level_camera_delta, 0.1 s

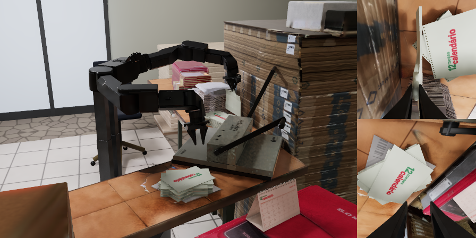R 91 614 1390, 13 95 -27, 94 -21 -28, 33. L 347 579 2135, 16 99 6, -94 17 -30, 9. Camera 807, 0 34 94, 100 0 0

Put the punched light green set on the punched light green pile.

R473511490507517502497 L516498512499495498491
